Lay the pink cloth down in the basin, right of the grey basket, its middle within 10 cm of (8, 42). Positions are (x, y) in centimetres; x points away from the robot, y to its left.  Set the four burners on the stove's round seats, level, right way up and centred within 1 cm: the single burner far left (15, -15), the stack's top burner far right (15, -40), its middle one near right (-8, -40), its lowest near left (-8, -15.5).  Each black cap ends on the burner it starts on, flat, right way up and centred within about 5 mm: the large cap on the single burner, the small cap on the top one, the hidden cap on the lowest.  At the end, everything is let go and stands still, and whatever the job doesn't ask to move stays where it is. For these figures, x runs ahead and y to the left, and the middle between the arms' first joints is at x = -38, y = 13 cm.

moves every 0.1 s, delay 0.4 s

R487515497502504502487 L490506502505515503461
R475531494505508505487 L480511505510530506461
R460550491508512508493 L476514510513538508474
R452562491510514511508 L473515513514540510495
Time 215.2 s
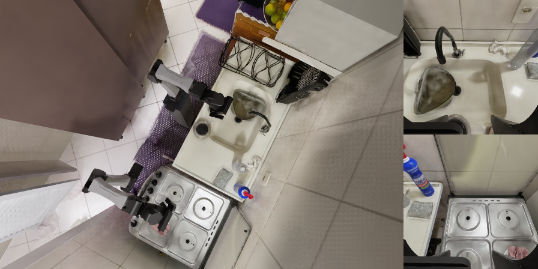C584 R459788176569563465454501411073 L530792315567566466455500411074

R449566491510514512500 L473517514514541511511
R449565490509514511500 L473521515514541512500
R450563489508514510500 L472521516514541513500
R451562488508514510500 L472520517514541513500
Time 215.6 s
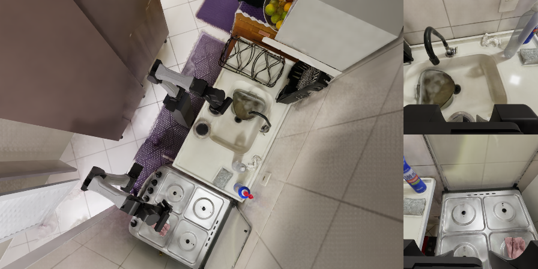C584 R453794174566565462448502414061 L528792317560569460441505420023

R451562489508513510500 L474517516514541512500
R451563489508513510500 L475516517513540511500
R454559493508511510500 L479515514512540509500
R459554496509510509500 L482515513512539507500
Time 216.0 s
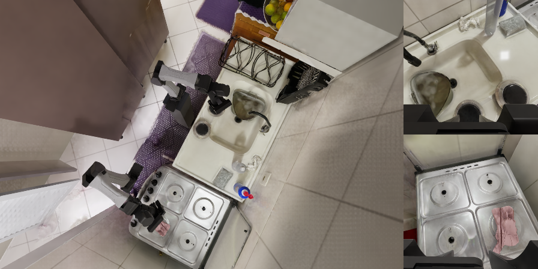C584 R433817170547578459431502427061 L524795323536580452414509450034

R470541500508506507500 L485515509511539503500
R478531502506504505500 L487515506510539501500
R489519503503501503500 L489515505510539498500
R495512504 L491516503511539497500
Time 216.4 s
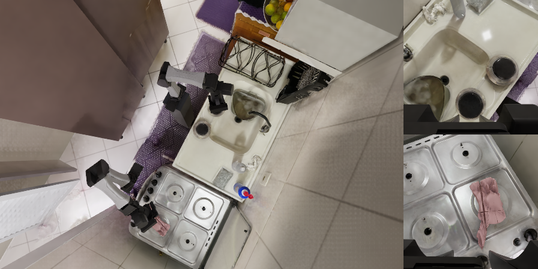C584 R417835167530586460419501441061 L520798327514588454401508486034

R497509504 L491518502512539496500
R496509505503499502500 L489520503513538496500
R496509506503498502500 L487522504514536498500
R496509507503499502500 L486520505514534498500
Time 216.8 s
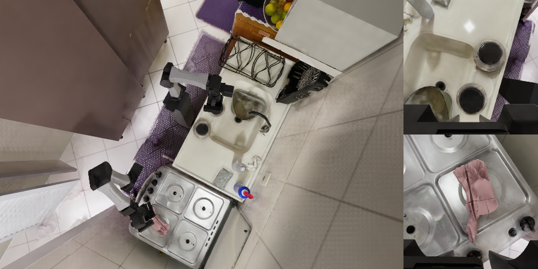C584 R410843166524589462416500446061 L519800329501591459403511522034

R496508506503499501500 L487516504513529498500
R497506505 L487514503512524499500
R499503502 L488511503510517500500
L489509502508512501500
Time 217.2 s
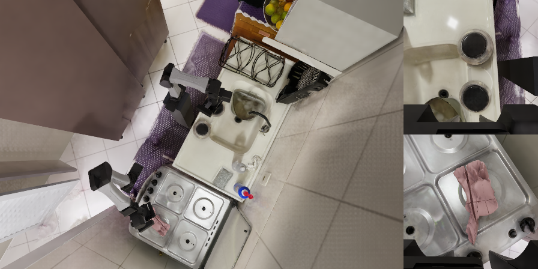C584 R410843166524589462416499446061 L517804328494595470418513556034

L491507504506507502500
L492506505504504503500
L492506505503503503500
L492506505503502503500
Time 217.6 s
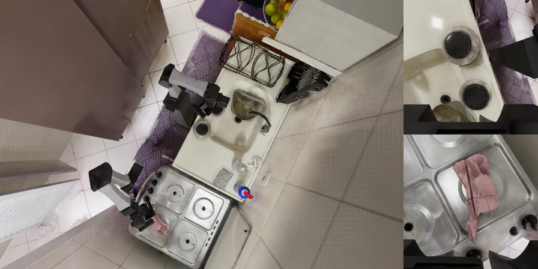C584 R410845167523590464416500445061 L515807327492597479432510573034

L491506505503501504500
L492505504503501503500
L494503502502501502500
L497502501
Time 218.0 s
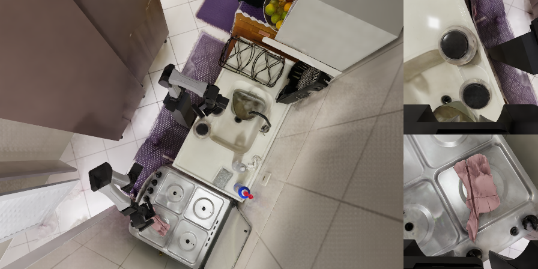C584 R410845167524590464416500445061 L515807327492598482436509577034

hold
hold
hold
R509503484492499495500
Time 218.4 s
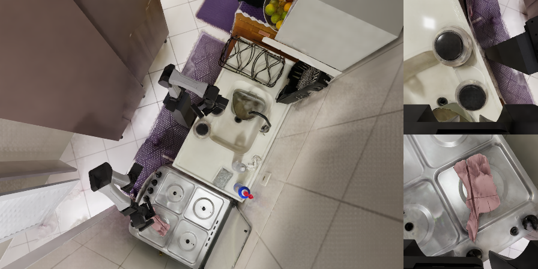C584 R410845167524590464416500445061 L514808328490598485437505577034

R519506467484498490500
R519514465482498489500
R518518466483498490500
R515519472485498491500
R513519475488498493500
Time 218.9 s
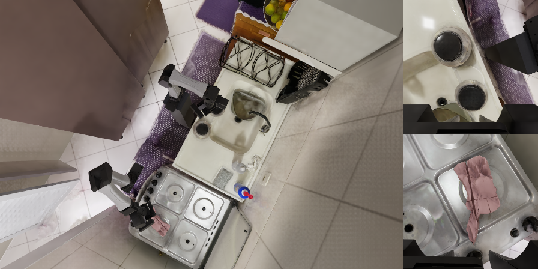C584 R411846166525589462416500445061 L513808329489598485437505578034

R511517480491499494500
R510516482493499496500
R508514486494499497500
R506513489496499498500
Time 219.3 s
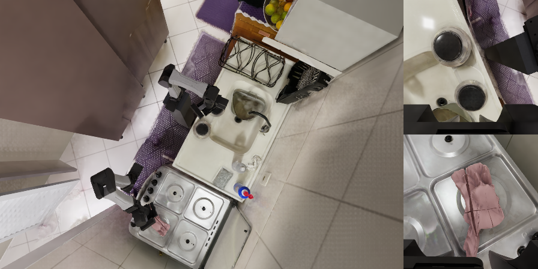C584 R413854161531584455417500444061 L513809329489598485437505578034

R505509493497500499500
R504505494
R503501495
R502499496
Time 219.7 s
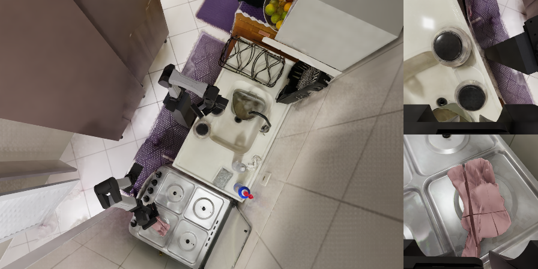C584 R414863158533582453417500444061 L513809329489598485437505578034

R502499497499500500495
R501499498500500500495
R501499498500500500495
R501499498500500500495
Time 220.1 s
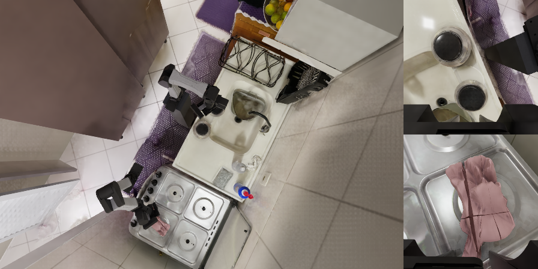C584 R415866157533581452418500443061 L513809329489598485437505578034

R502499498500500500495
R501499498500500500495
R501499498500500500495
R501498498500500500495
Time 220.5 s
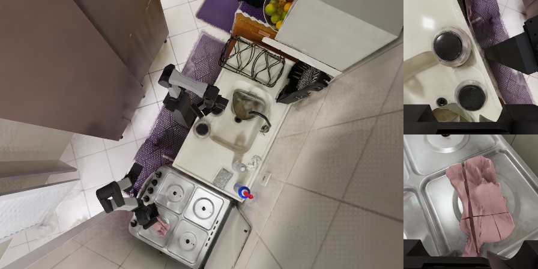C584 R415866157534581451418500443053 L513809329489598485437505578034

R501499498500500500495
R500500500500500500495
R499501501500500500495
R499501502501500500495
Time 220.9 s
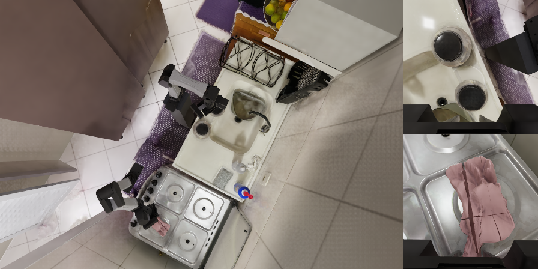C584 R415866157534581451418500443041 L513809328489598485437505578034

R499501502501500500495
R499501502501500500495
R499501502501500500495
R499501502500500500495
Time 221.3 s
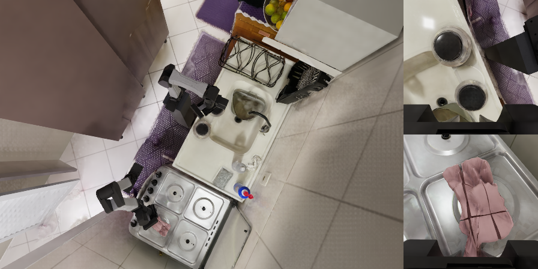C584 R415865156534580451418500443033 L513809328489598485437505578034

R500501502500500500495
R499501502500500500495
R499501502500500500495
R499501502500500500495
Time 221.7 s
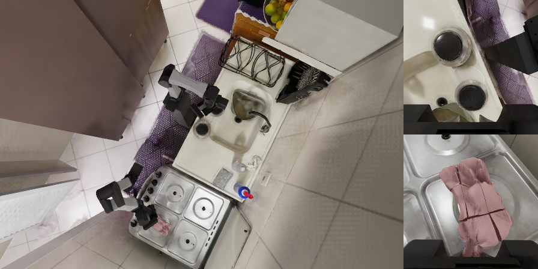C584 R416865156534580451418500443026 L513809328489598485437505578034

R497495510504501502507
R494488517508501504500
R498474514506501504500
R504464506502501502500
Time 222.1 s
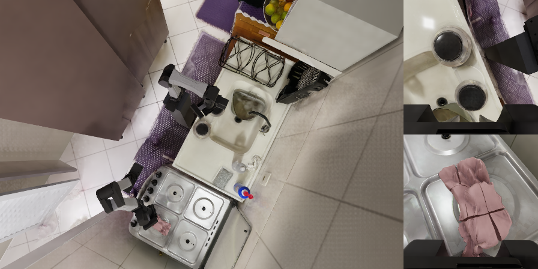C584 R415865156534580451418500443025 L513809328489598485437505578034

R510460497498501500500
R509462494497501499500
R506471495
R505478495498502500500
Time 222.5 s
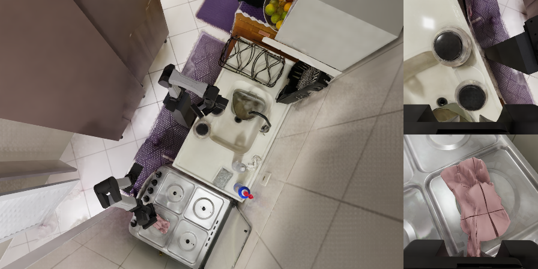C584 R415861160533583455418501443025 L513809328489598485437505578034

R503486496
R502490496
R501490495
R502490493497502499500
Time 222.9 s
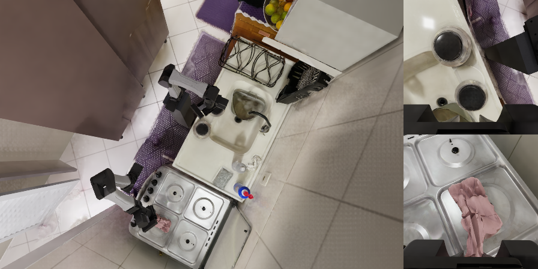C584 R418851158535581453418501442025 L513809328489598485437505578034

R503489492497501499500
R504490492497501499500
R503493494
R501497498
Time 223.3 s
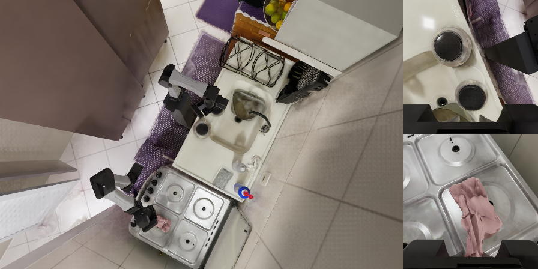C584 R418850159533582454418501443025 L513809328489598485437505578034

hold
hold
hold
hold
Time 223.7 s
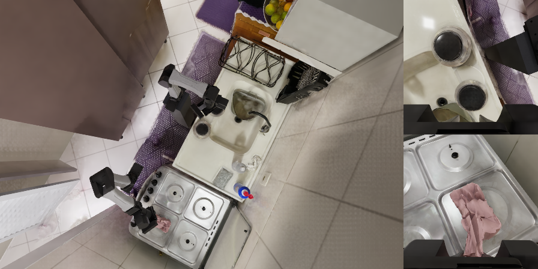C584 R419848157534581451418500443025 L513809328489598485437505578034

R511495516500493499500
R523488531500487497500
R537480543499480495500
R541478548499477495500
R542479551499476495500
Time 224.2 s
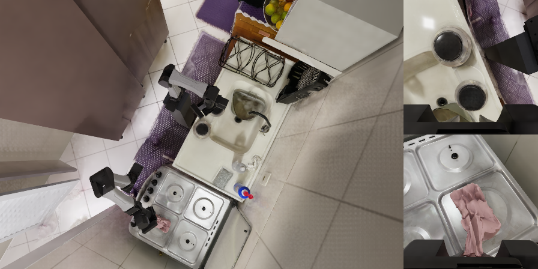C584 R419848157534580451417500443025 L513809328489598485437505578034

R544477550499475495500
R548471549497475493500
R551467547496474492500
R554465549496474491500
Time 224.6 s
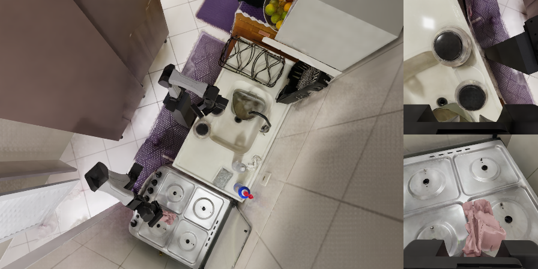C584 R432840169549575456433501426025 L513809328489598485437505578034

R555465549496474491500
R556471552497475492500
R557478554497476492500
R558485558498476493500
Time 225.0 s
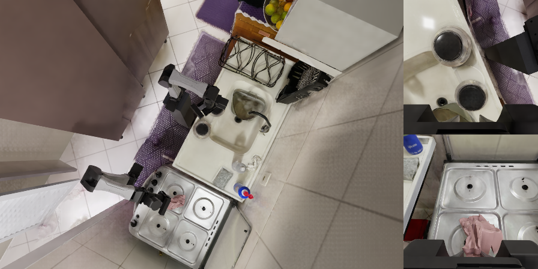C584 R448831187566570472460502409025 L513809328489598485437505578034

R559489559499477493500
R560492560500477493500
R560493562500477493500
R560494565501476493500
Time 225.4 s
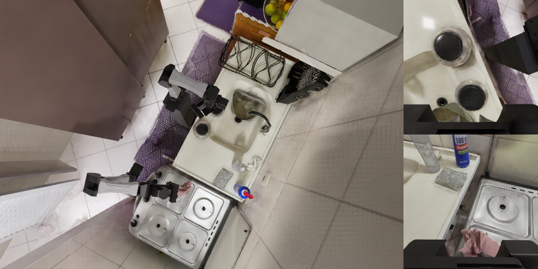C584 R465822205576565492487502401025 L513809328489598485437505578034

R559495568502475494507
R557496568502475494500
R555497566502476495500
R552498563502477495500
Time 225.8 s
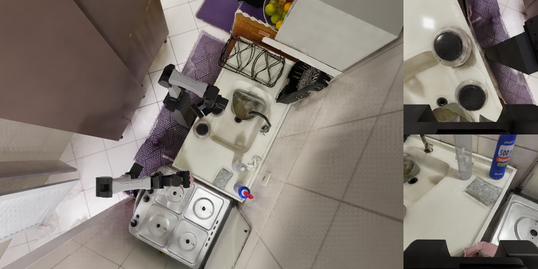C584 R482822224577563508510501401023 L513809328489598485437505578034

R550499561502478495500
R546503555501479496500
R542508550501481497500
R538518542500484499500
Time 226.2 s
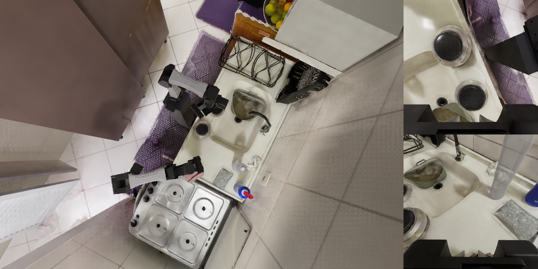C584 R500821245575560527533501406022 L513809328489598485437505578034

R536527537500486500500
R534537531499488502500
R532544527499489503500
R529547523499490504500
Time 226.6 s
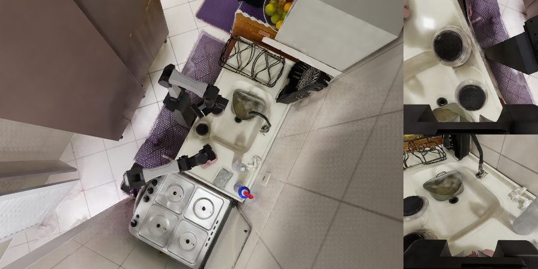C584 R515818261573555541548501412022 L513809328489598485437505578034

R527546521499491504500
R523544518499492504500
R519543517499492504500
R512551515498493506500
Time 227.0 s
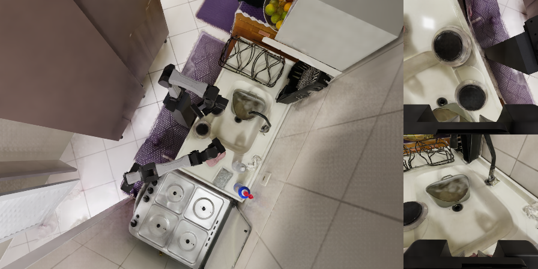C584 R529824271570552549557500418022 L513809328489598485437505578034

R507559512498493508507
R501568509497494509500
R497575506497495511500
R493574502496496511507
